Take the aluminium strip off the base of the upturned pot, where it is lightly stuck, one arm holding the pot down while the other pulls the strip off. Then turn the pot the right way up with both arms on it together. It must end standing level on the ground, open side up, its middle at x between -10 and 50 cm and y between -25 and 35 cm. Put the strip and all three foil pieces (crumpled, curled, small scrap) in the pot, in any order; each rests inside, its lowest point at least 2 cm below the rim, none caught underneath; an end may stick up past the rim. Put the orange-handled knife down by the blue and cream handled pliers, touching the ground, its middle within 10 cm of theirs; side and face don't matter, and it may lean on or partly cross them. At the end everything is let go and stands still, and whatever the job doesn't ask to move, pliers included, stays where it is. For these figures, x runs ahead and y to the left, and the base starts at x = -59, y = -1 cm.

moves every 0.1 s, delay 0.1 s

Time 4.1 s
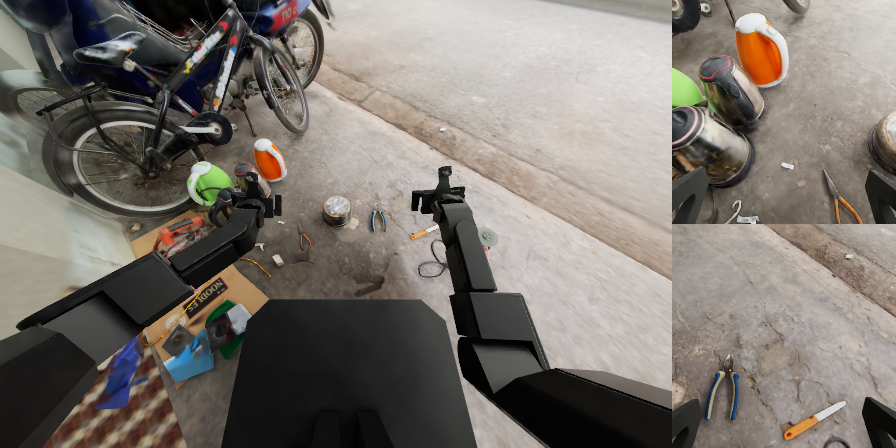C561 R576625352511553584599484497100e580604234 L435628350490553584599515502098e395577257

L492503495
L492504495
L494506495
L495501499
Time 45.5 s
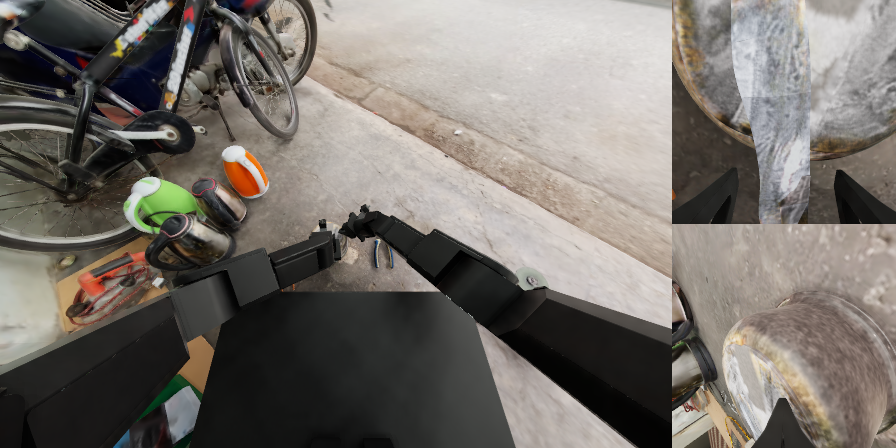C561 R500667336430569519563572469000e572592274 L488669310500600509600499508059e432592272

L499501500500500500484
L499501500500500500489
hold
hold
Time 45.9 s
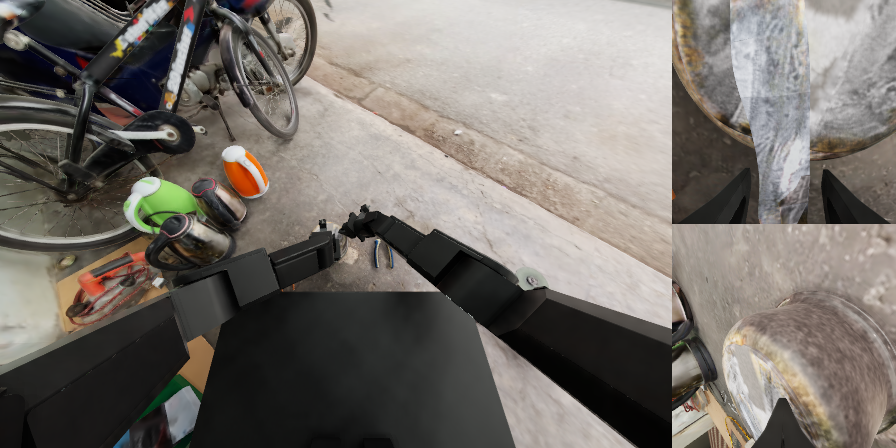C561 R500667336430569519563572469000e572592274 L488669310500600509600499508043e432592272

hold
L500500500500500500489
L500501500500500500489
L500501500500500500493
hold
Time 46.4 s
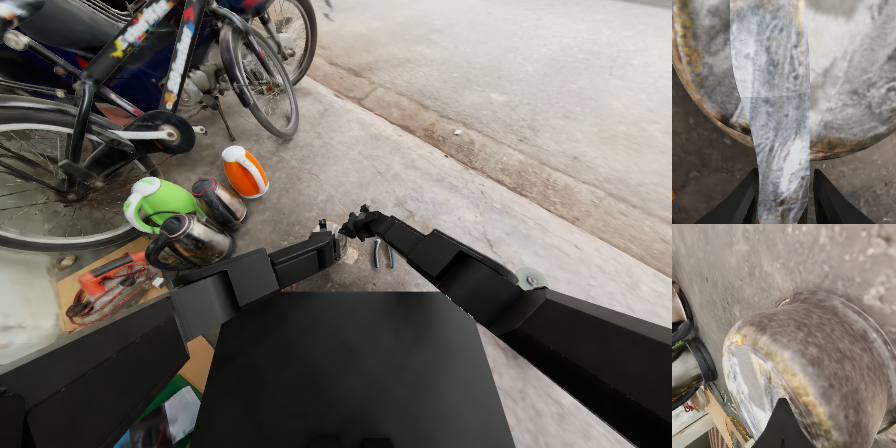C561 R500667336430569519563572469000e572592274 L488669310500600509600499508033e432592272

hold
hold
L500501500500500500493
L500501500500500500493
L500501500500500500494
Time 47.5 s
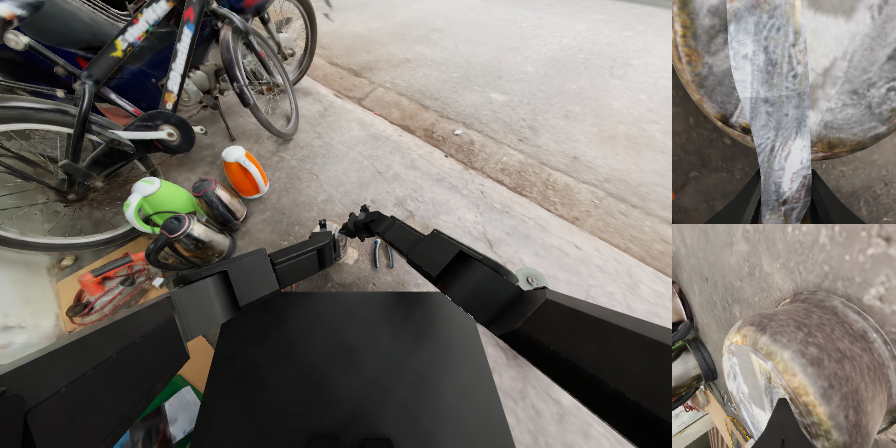C561 R500667336430569519563572469000e572592274 L488669310500600509600499508027e432592272

L500501500500500500487
L500501500500500500487
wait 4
L500494500
L500487500
L500482502
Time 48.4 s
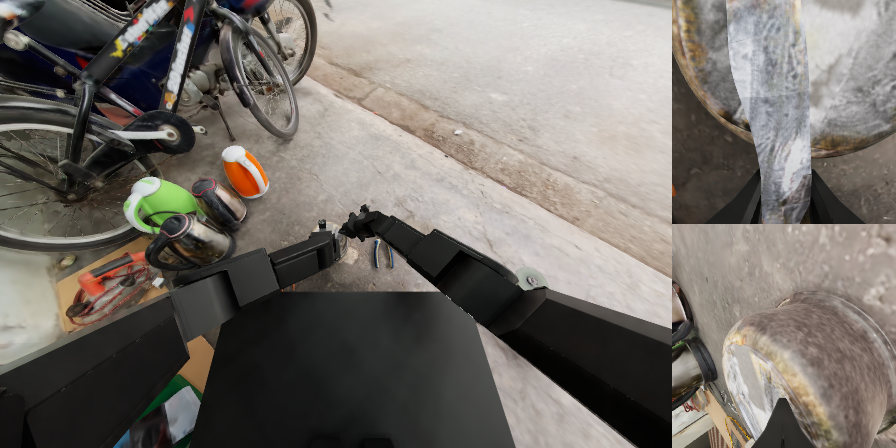C561 R500667336430569519563572469000e572592274 L488668309500600507600499510027e431591272

L497481504
L490483509503503501490
L486485513503504501490
L475491516503506501490
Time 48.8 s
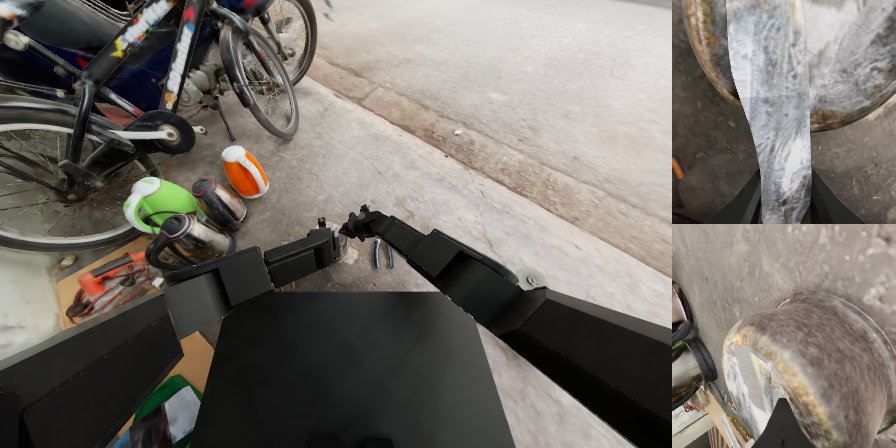C561 R500667336430569519563572469000e572592274 L487663309501600507600498509027e428590273

L467496519503508501490
L459499520502508503490
L458500520502508503490
L471500515502505502490
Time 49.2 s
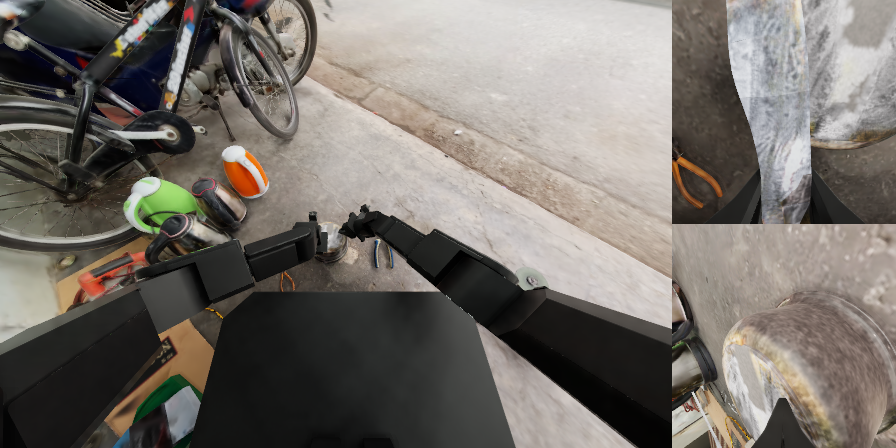C561 R500667336430569519563572469000e572592273 L478661314503600509600497497027e419585274

R506492500 L467501514501504503490
R512484499 L466502516501507502490
R512483501 L467500517502505503490
R511484505506494496500 L461501518501504503490
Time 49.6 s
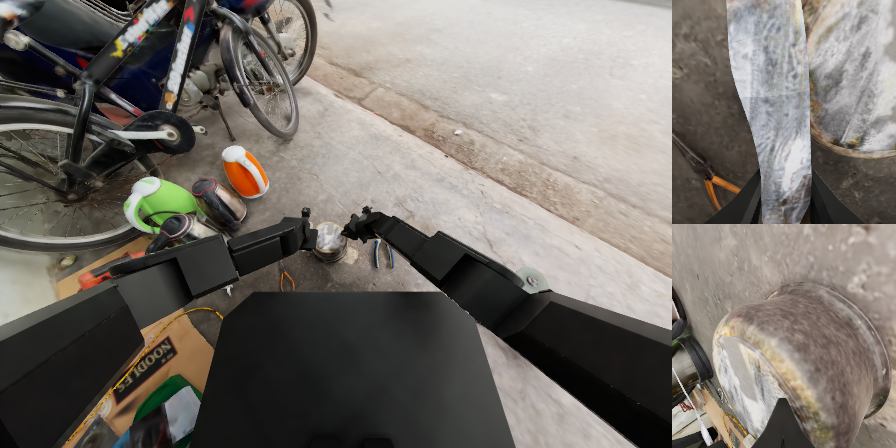C561 R503667333432571517564569467000e575592272 L468661319504599509599497488027e412581275

R507483507508489492500 L465502516501507502490
R505484508507490494500 L467501515502504503490
R508486508507490494500 L465509516502503504490
R510485508509488491500 L470519515501506502490
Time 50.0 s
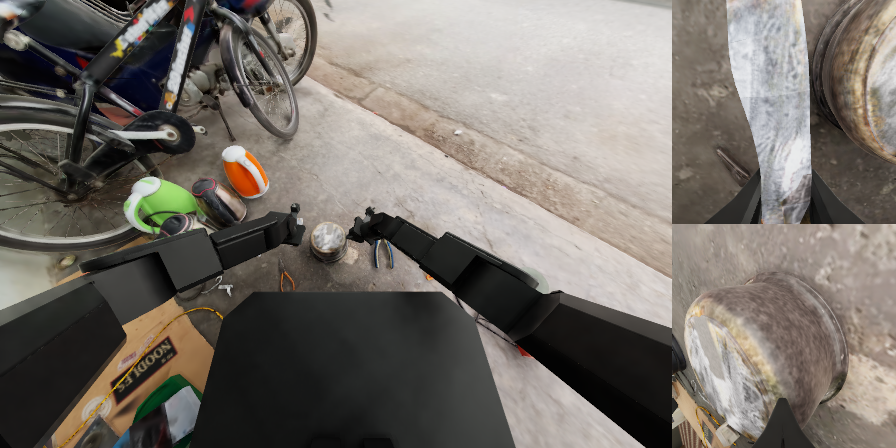C561 R509668329439579511575561476000e580591272 L458663324506599511597497478026e407576275

R505482511508491494500 L473516512500503503490
R504484512508491495500 L477522510500499504490
R503487510509488492500 L488529509
R502486509507490494500 L490527505499499503490
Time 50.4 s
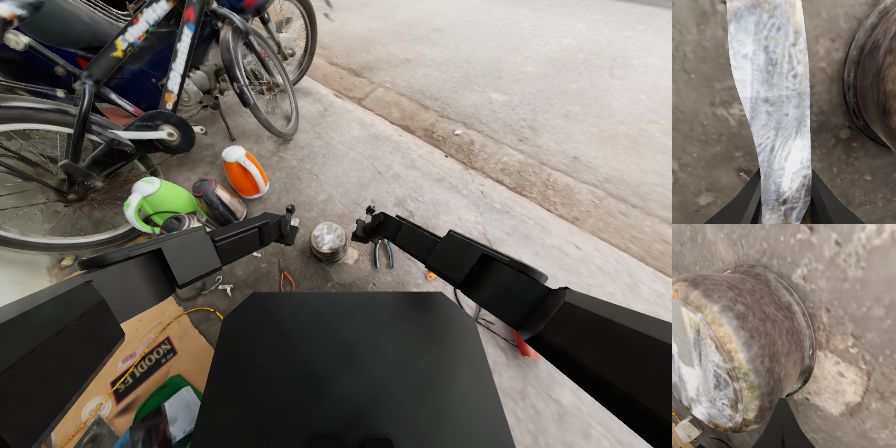C561 R513669328449586508585552490000e582589274 L450671328505599512597498475026e408576276

R501491510507491494500 L498528501
R502499510508490492500 L500531503
R495508509505493494500 L499530502
R490512511503497497500 L496524499
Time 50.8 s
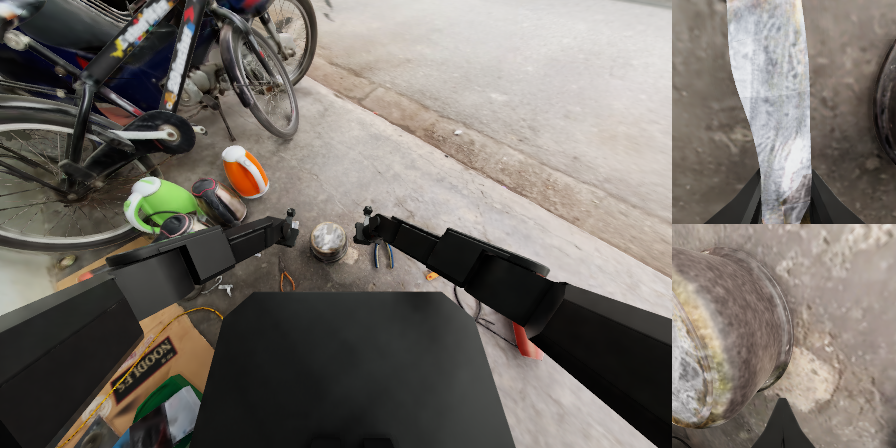C561 R517673326458591507591542501000e580587276 L451681329505599511597498475026e414579278

R485511511503499498500 L496517499
R484502512503499500500 L498512498
R487499513503499501500 L501510498
R489499514503499500500 L503508498
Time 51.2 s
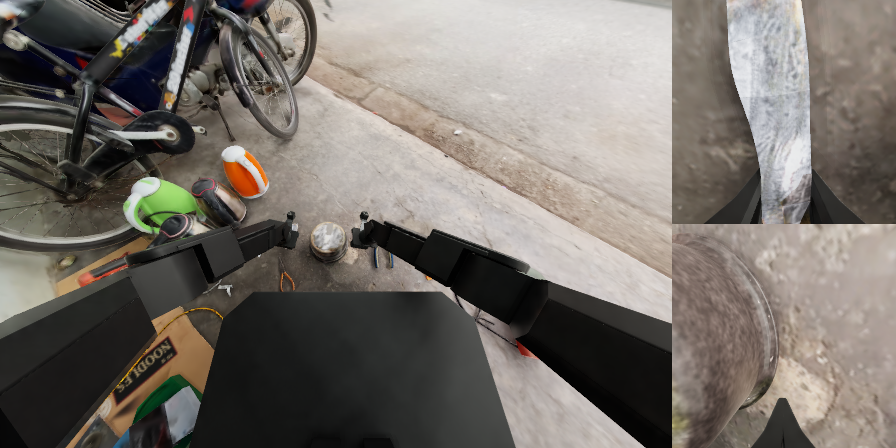C561 R514680326461592507592539500000e574588277 L449685330504599511597499476026e419581279

R488499514503498500500 L503508498
R485495515504498501500 L503507498
R487494515504499501500 L503507498
R488494515504499501500 L503505498
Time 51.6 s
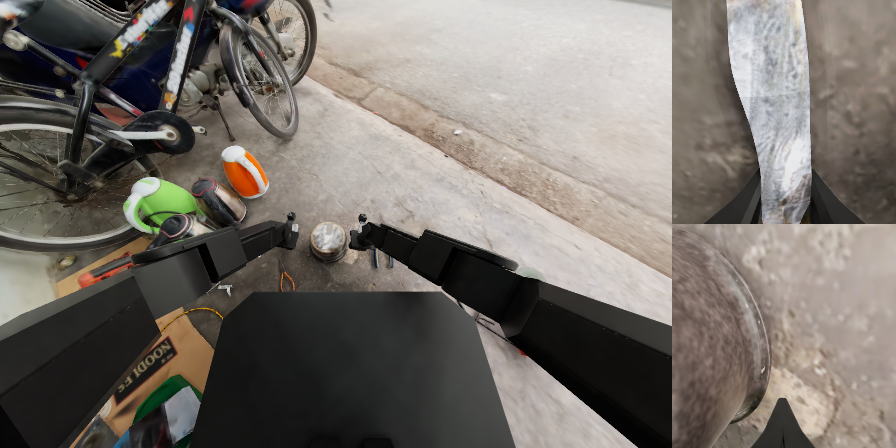C561 R514684325463593507593537500000e571589278 L449686330503599511597499476026e420581279

R487495514503498501500 L503504498
R485494514503498501500 L504503498
R487491515504498501500 L504503498
R488488516504498502500 L504503498
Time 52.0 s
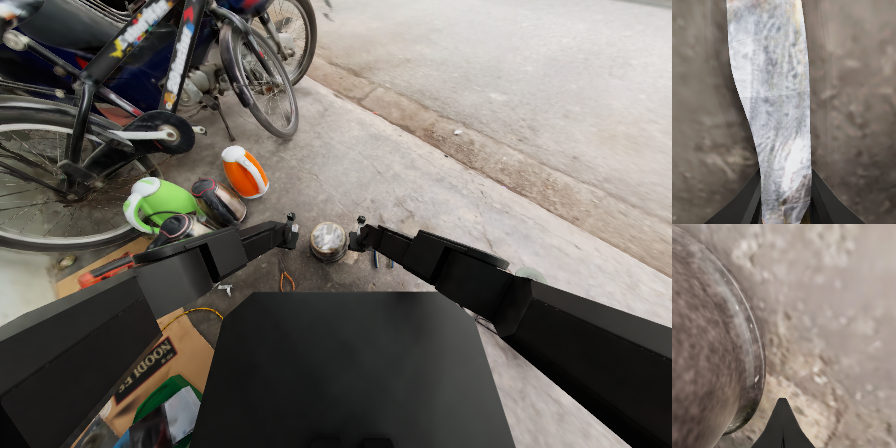C561 R513687325465593507594535500000e568589279 L449687329503599511597499476026e420581280

R490487516503498502500 L503503499
R490487516503498502500 L501502500
R488486516504498503500
R486486515504498503500
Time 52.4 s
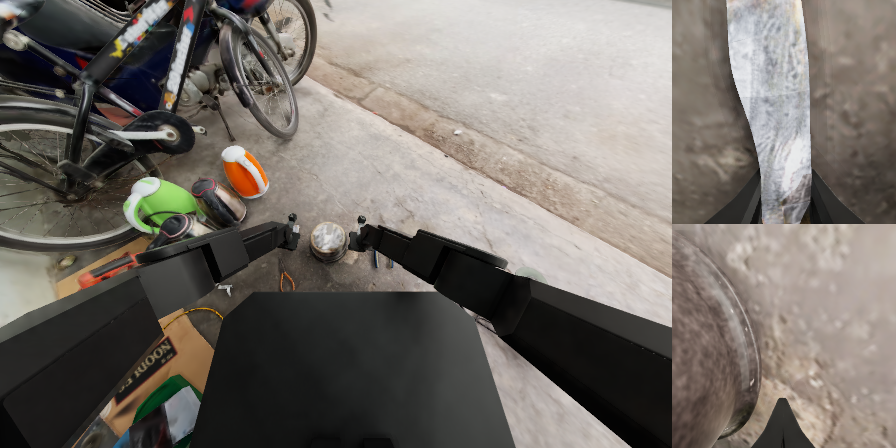C561 R513686326465593507594535501000e567589279 L449687329503599510597500476026e421582280

R489489511503499502500
R491493506
R494497502
R499500501
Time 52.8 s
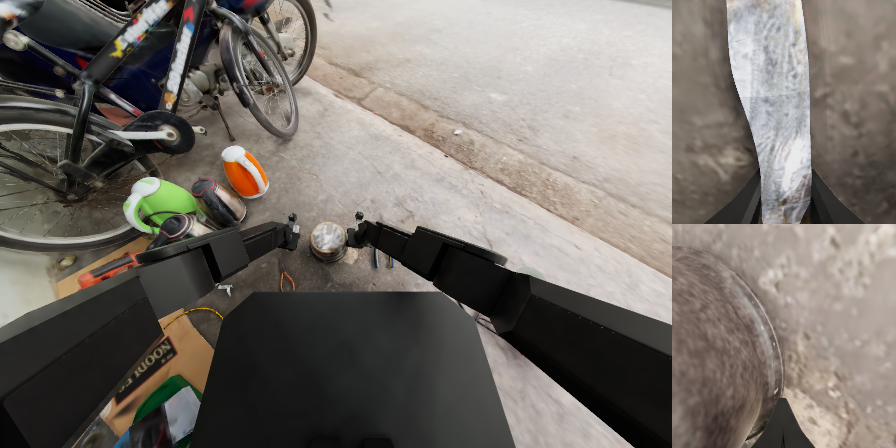C561 R511684328463593509593537502000e567588280 L449687329503599510597500476026e421582280

R501500501
hold
hold
R502501501
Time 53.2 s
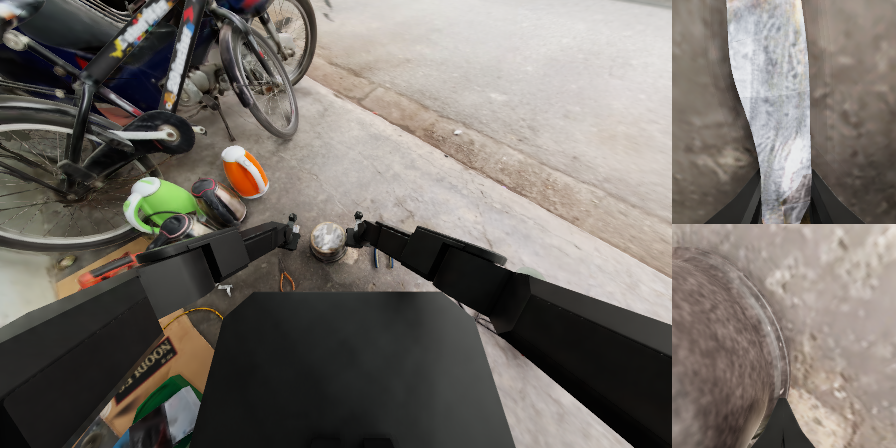C561 R510683329463592509593537503000e566588280 L450687329503599510597500476026e421582280

R502502501
R502502501 L500500500500500500517
R502501501 L500500500500500500517
L500493499500500500516
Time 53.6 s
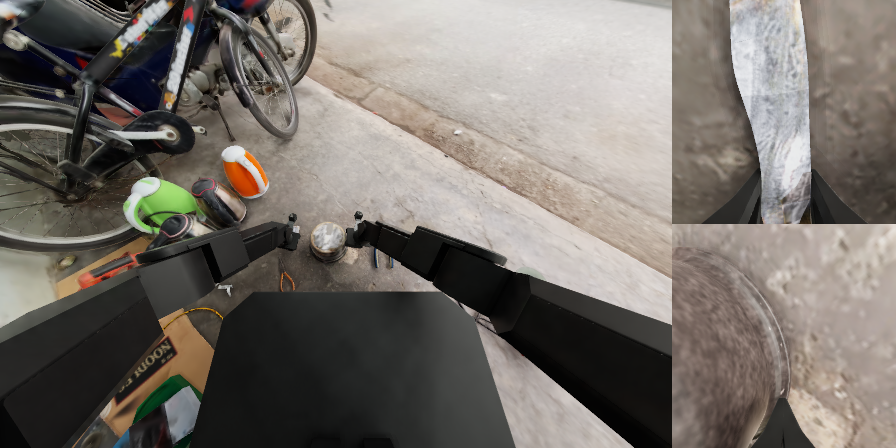C561 R510683329463592509593537503000e566588280 L449687329503599510597500476039e420581280

L500487497500500500506
R502502500 L505478498
L499474497
L500481499501498493493
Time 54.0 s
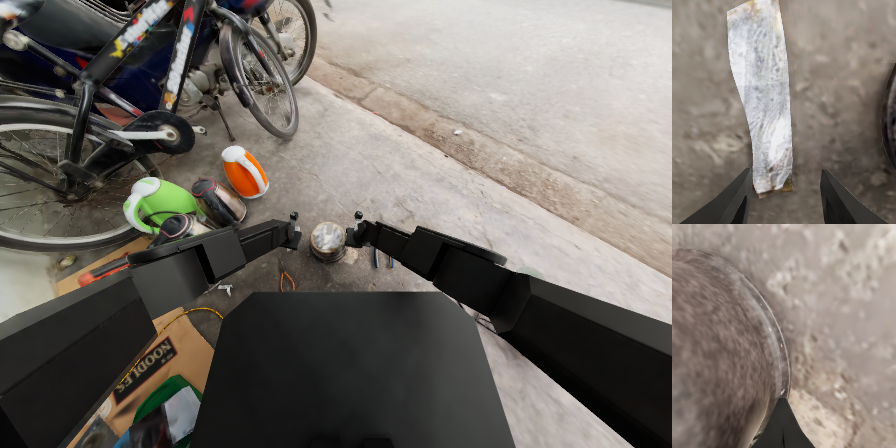C561 R510683329463592509593537503000e567588280 L451681328502600509597500477042e417580279

L504489502500496487493
L502495503499492485481
L499497503498490484485
L495501503497490485479
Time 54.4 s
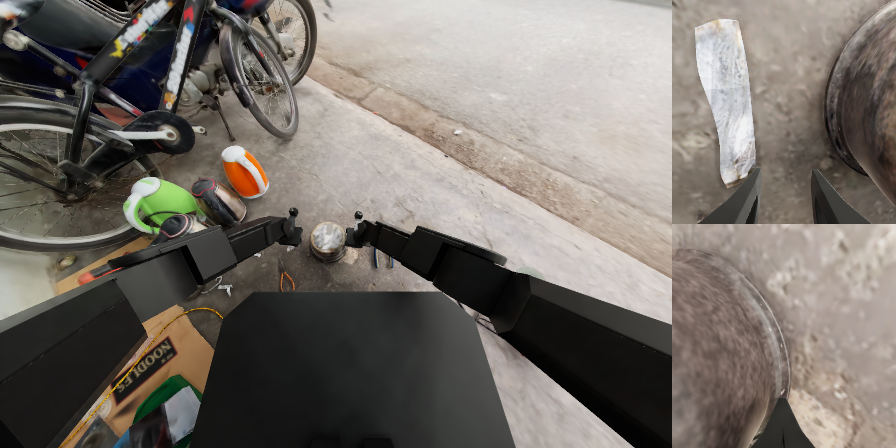C561 R510683329463592509593537503000e567588280 L459677329523597509596479480026e413579277

L492504504497490486487
L494506505498490488483
L499508503498491490491
L513513500498495497500
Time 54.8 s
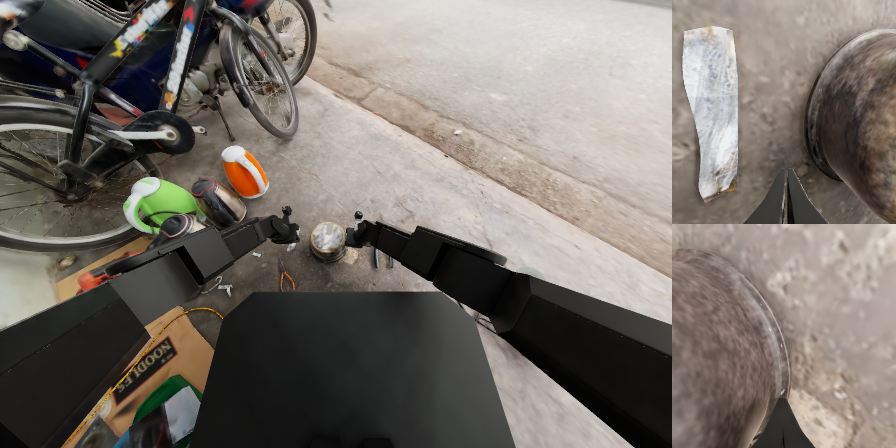C561 R510683329463592509593537503000e567588280 L459677331541591509591460492001e413581275

L521516499499497503500
L521512499
L514510498500501502500
L504511498499500504500
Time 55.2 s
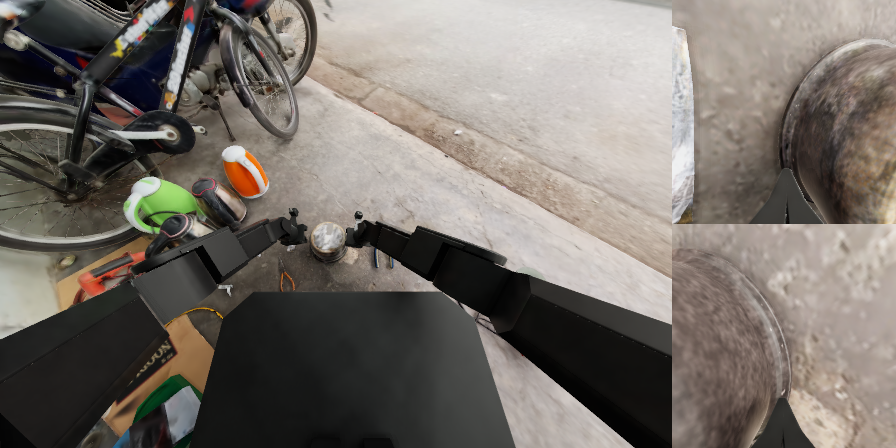C561 R510683329463592509593537503000e567588280 L468681331541591510591459495000e420584277

L501508499499499503500
R496501500 L506504500
R492501500 L506502500
R493501500 L503501500
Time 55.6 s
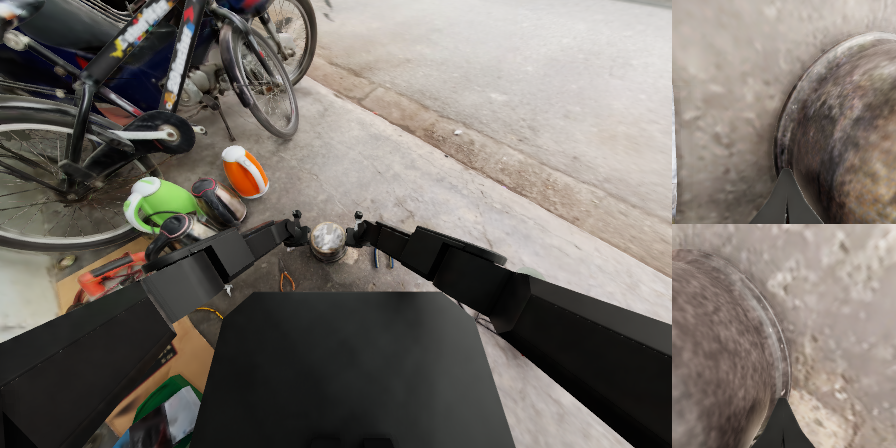C561 R510683329463592509593537503000e566588280 L469683330539592510592461497000e423584277

R490500500 L505501500
R491500501 L506501500
R492500501 L508500500
R491500501 L509500500
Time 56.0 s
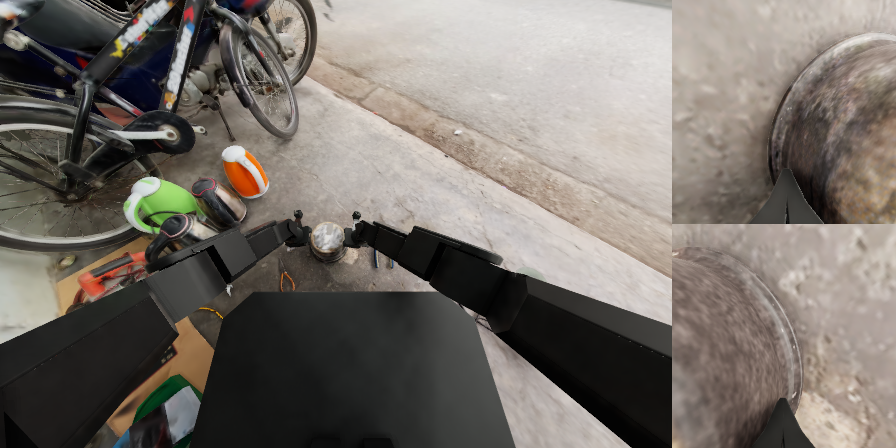C561 R508683329463592509593537503000e565588281 L470683330538592510592462498000e424585277

R489500501 L507500501
R488499501 L508500501
R489499500 L507500500
R489498500 L507500500
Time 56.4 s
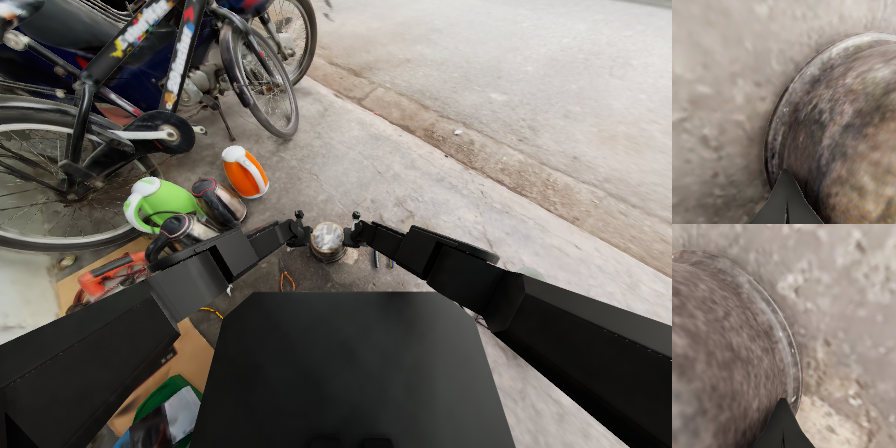C561 R508684329464593509593536502000e563588281 L471683330537592510593463498000e424585278

R489498500 L507500500
R489498500 L507500500
R488498500 L508500500
R490498499 L507500500
R491498499 L507500500
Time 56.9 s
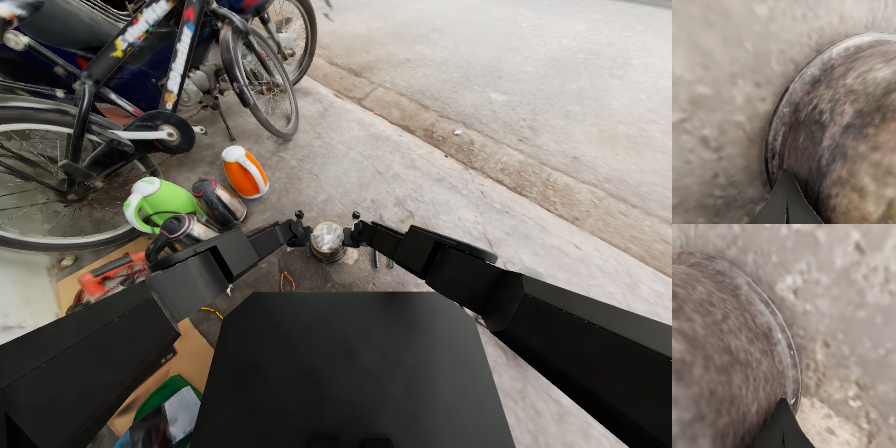C561 R508684329465593509593535501000e563588281 L471683331537592510593463498000e424585278

R491498499 L507500500
R491498499 L507500500
R491498499 L507499500
R492498499 L506499500
R492499499 L506499500
R492499499 L507499500
R492498499 L506499500
R492499499 L506499500
R492499499 L506499500
R492499499 L506499500
R492499499 L506499500
R491489501503499503500 L507490502504501498500
R490480503506499504500 L508480503506502497500
R490472504508497505500 L510471504508503495500
R490470506509497505500 L510470505509502494500
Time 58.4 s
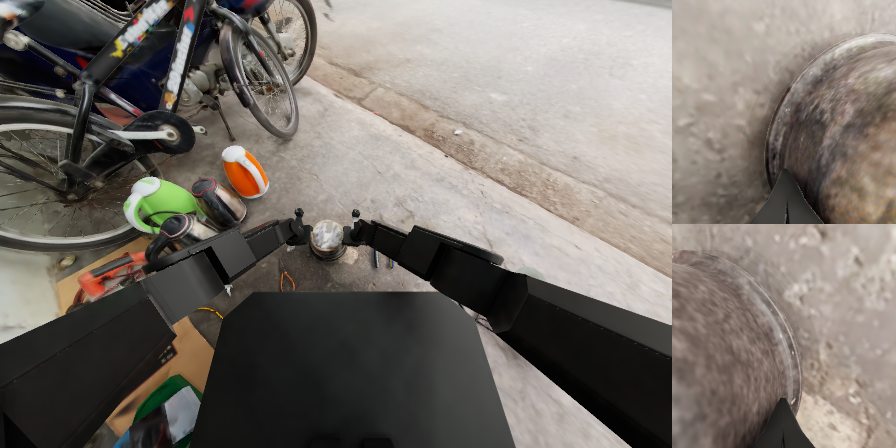C561 R508681330465593513594535503000e566588280 L471680332536592514593464496000e422585276

R489473507512497507500 L511473506512503493500
R488475508514497508500 L510475508514503493500
R488476510516496508500 L510476508515504492500
R488475512517496508500 L510475510517505492500
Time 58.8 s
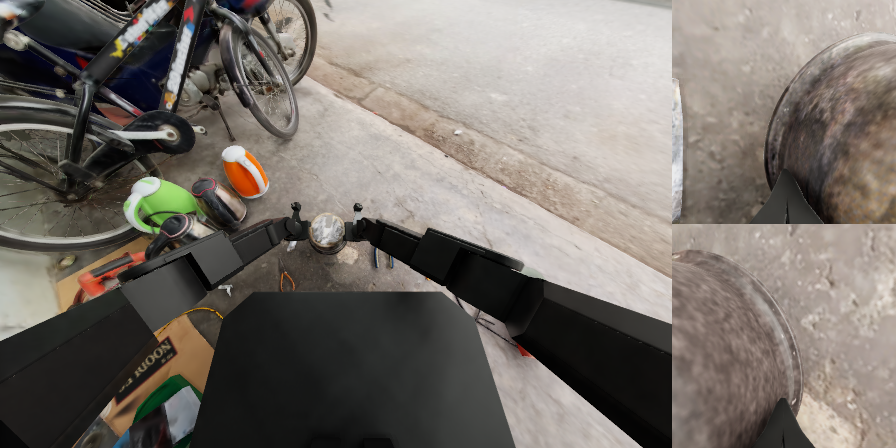C561 R508673335460587528592538511000e574588278 L471672336540587529592461488000e415583273

R489475513517496509500 L510474513518504492500
R489474515518495509500 L510475514518504491500
R490479513519495507500 L511480511518505493500
R489484510519496505500 L509487508517505495500
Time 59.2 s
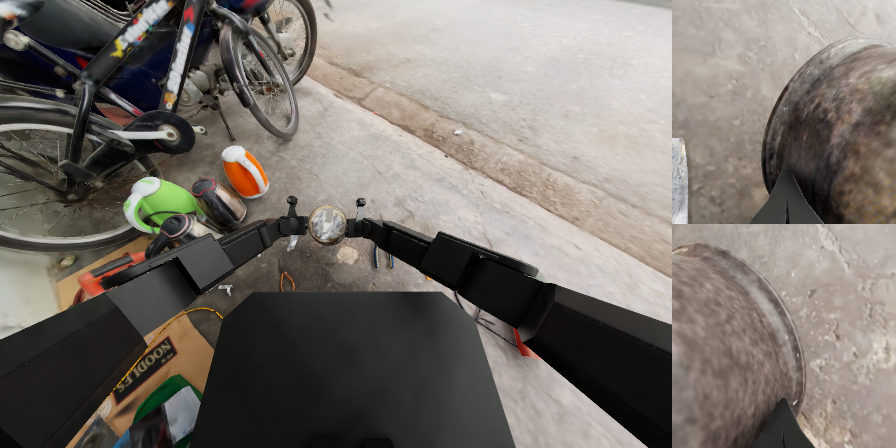C561 R508665343453573550588539526000e579589275 L472663345549571551587460472000e411583271

R487489507518496504500 L507493504517504496500
R486491506517495504500 L506498503517504497500
R487494507517495503500 L507501502515504498500
R488497508517496503500 L508503504515504498500
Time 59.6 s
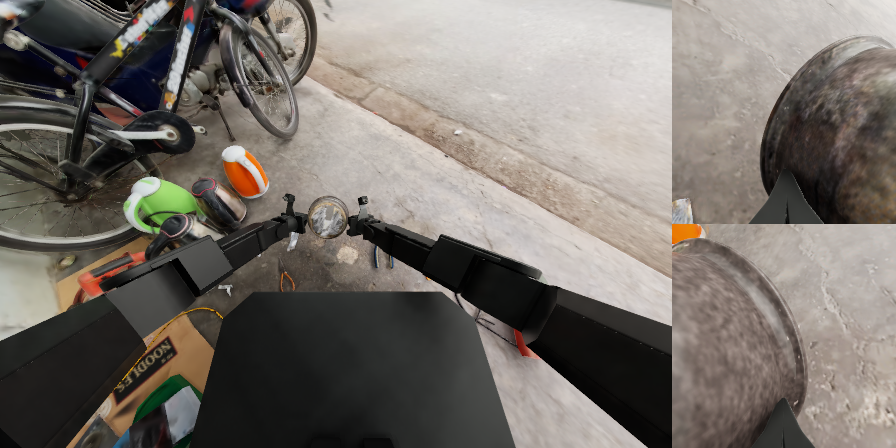C561 R508661347449558564586534538000e579589275 L471659349553555565585465460000e411583270

R490499508516496502500 L509502505516504498500
R490499508515496501500 L510502506514503499500
R491499506511497501500 L510499505509503498500
R491499505509497501500 L510495508509503498500
